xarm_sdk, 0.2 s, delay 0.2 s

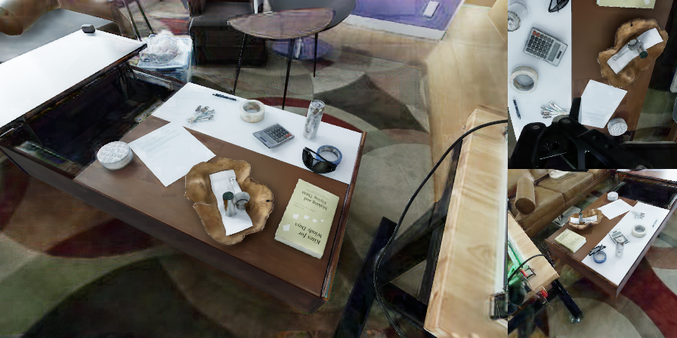R 505 -79 560, 16 22 -96, -26 95 17, 88. Camera 323 501 688, 36 -53 -77, -81 -59 3
arm.set_servo_cartesian([504.7, -78.5, 560.3, 169.9, 12.3, -167.0])
arm.set_gripper_position(850)

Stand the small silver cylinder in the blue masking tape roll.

arm.set_servo_cartesian([519.2, -38.0, 510.7, 171.7, 11.6, -162.6])
